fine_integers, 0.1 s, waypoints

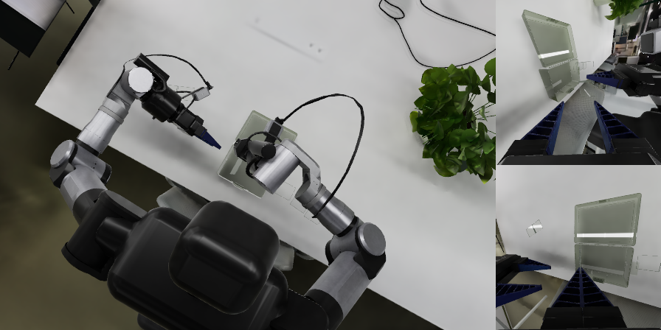R 327 87 141, 17 40 -90, -1 -92 -40, 2. L 305 175 152, -5 -87 -50, -9 -49 87, 62. Camera 108 -56 1491, 14 9 -99, 48 -88 -1
32687,8660,14055,-27199,564,-2290,154,30538,17458,15183,20867,-1196,65,6171

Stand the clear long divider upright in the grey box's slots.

32277,8898,13386,-28779,387,-2358,0,32467,21324,14084,22200,-3473,23,6182
